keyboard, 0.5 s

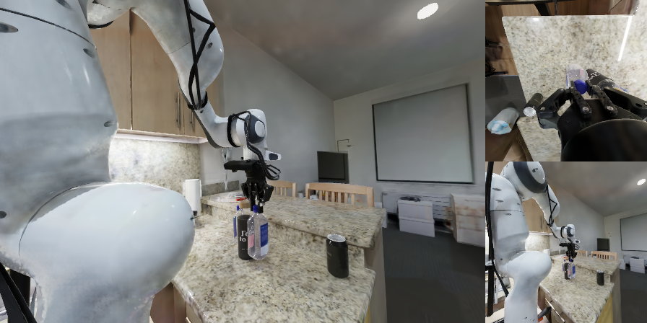R 45 160 584, -1 100 2, -71 -3 71, 31. Camera 387, 0 -2 100, 100 4 0

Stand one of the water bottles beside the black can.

> d107 w34 x31
